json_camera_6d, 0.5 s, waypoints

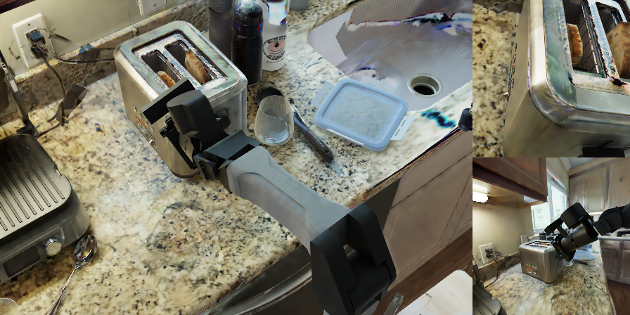R -71 -24 1146, -28 -27 92, 80 -60 6, 0. Camera 1025, 0 -64 -77
{"arm": {"position": [-0.071, -0.024, 1.146], "rotation": [-0.530, -0.755, -0.386, 0.801, -0.595, 0.065], "gripper": 0.000}}

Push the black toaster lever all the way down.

{"arm": {"position": [-0.029, -0.049, 1.152], "rotation": [-0.360, -0.855, -0.374, 0.816, -0.483, 0.318], "gripper": 0.000}}
